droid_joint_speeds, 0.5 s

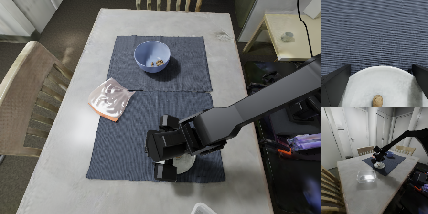R joints 21 130 87 -19 11 20, 498 156 20, 50 -2 -86, -4 -100 0, 85. Camera 478 250 527, 3 -44 -90, -100 -7 0

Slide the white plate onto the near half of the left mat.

[0.07, -0.15, -0.25, 0.08, 0.03, 0.06, 0.00]
